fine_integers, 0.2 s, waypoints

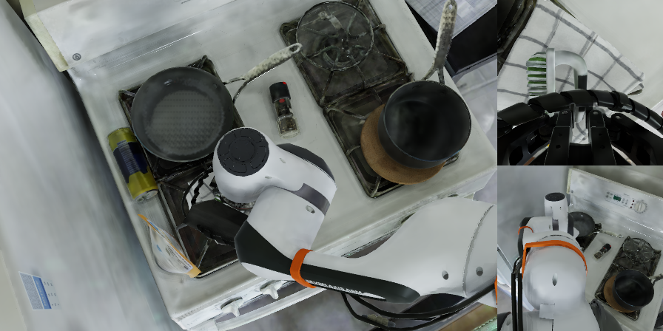R 537 295 87, 0 0 -100, -80 -60 0, 14. Camera 352 383 1108, 23 -12 -96, -47 -88 0
53663,29534,8660,-28089,14022,-6,1431

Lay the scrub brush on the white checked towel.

53705,29414,8318,-28078,14040,53,296
